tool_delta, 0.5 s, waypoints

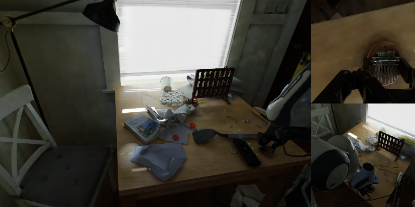R 557 632 630, 0 100 0, -100 0 1, 52. Camera 646, 2 53 85, 100 -3 0

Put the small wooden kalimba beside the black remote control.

R498499502501499499519
